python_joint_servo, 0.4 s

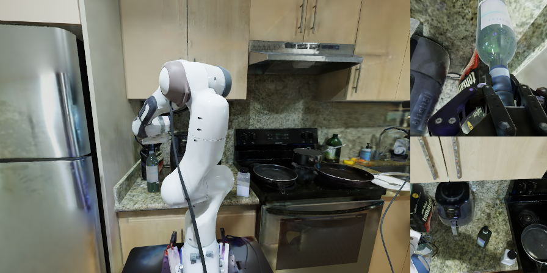R joints 22 -17 7 -141 -8 156 16, 503 262 268, 48 16 -86, -31 95 0, 29. Camera -510 38 540, 98 -11 -18, -11 -99 0
arm.servo_j([0.378, -0.288, 0.115, -2.458, -0.147, 2.718, 0.277])
arm.gripper.move(0.029)

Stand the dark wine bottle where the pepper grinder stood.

arm.servo_j([0.378, -0.286, 0.115, -2.460, -0.142, 2.725, 0.265])
arm.gripper.move(0.056)
